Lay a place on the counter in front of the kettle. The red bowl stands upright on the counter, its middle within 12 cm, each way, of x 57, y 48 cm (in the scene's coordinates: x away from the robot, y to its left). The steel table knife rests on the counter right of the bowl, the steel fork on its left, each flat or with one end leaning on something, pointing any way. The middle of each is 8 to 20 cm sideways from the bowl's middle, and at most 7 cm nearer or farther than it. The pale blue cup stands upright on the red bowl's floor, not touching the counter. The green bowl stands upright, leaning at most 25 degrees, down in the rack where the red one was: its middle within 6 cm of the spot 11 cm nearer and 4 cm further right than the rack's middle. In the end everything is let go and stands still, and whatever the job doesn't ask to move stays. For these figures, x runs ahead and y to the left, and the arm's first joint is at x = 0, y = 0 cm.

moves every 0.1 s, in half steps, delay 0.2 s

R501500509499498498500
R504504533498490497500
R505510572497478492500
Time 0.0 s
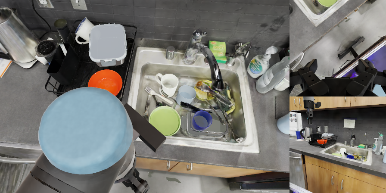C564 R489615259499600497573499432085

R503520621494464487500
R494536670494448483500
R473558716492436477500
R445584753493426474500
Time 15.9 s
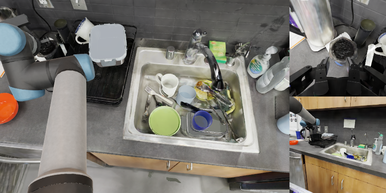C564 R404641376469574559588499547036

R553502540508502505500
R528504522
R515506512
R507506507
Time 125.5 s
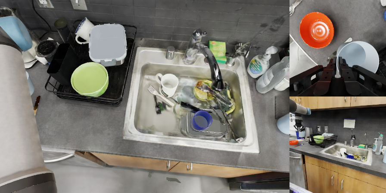C564 R372647328494600494571509570005

R348592443495492503495
R398562458497494502495
R435538472
R462522484
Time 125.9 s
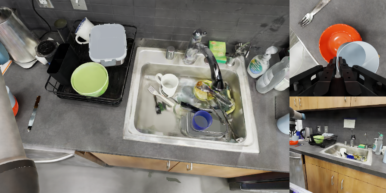C564 R350660320492599491567512573005

R479510492
R488504496
R492502498
R494500499
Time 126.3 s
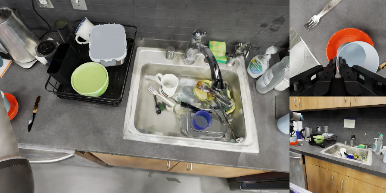C564 R347662319492599490567512573005

hold
hold
hold
hold
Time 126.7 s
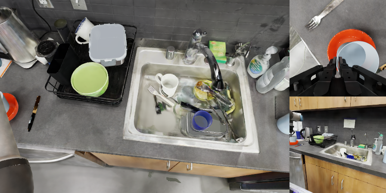C564 R346662319492599490567512573005

hold
R500520500
R498554501
R497574499
R497566499
R497550499
R499530498
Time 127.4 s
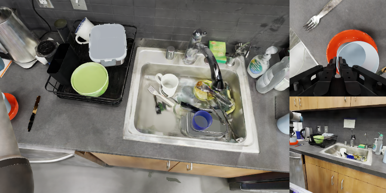C564 R346668319492599491567512573005

R499518498
R501510497
R501508497
R502504499
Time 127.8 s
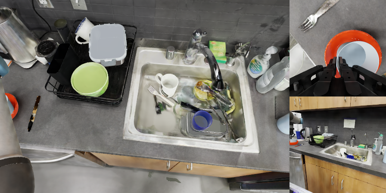C564 R345671319492599491567512573005

R502504499
hold
hold
R502500499499500498523
R502498499499500498523
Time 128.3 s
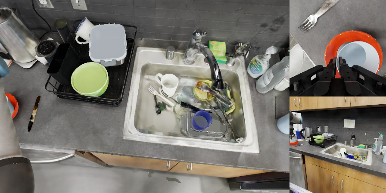C564 R345671319492599491567512573005

R503498498499500498523
R503498498500500500523
R504474502500500500514
R506452506
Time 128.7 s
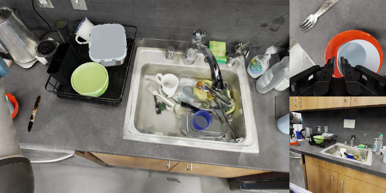C564 R345672319492599490567512573028

R504418500
R505390492
R503366475
R501352457
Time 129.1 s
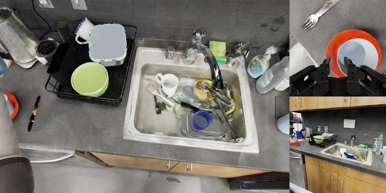C564 R346667319493599490567513573027

R500342443
R499338434
R497370447
R500406462
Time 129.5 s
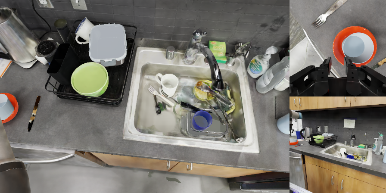C564 R345649313493599489567513573027

R499438477
R500462488
R501472494
R501478497
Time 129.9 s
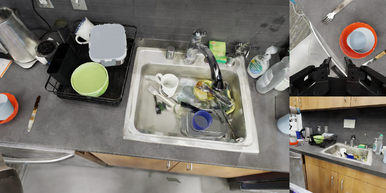C564 R345642309493599489567512573027

R502482499
R502488499
R500494500
hold
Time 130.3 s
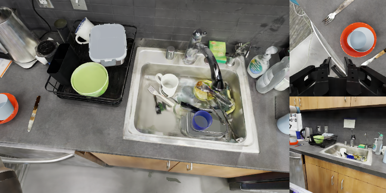C564 R345639309493599490567512573027

hold
R500504500
R500504500
R500504500
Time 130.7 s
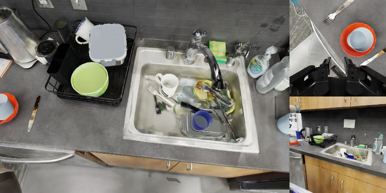C564 R345639309492599490567512573027

R500504500
R500504500
R500504500
hold
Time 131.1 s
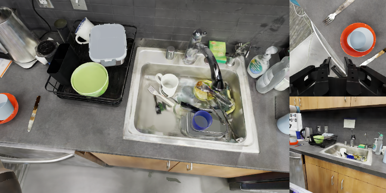C564 R345639309492599491567512573027

hold
hold
hold
hold
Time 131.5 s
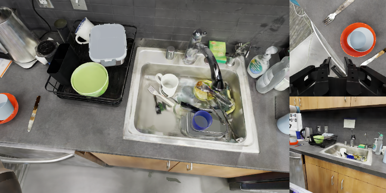C564 R345639309492599490567512573027

hold
hold
hold
hold
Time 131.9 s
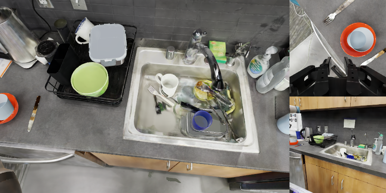C564 R345639309492599490567512573027

done
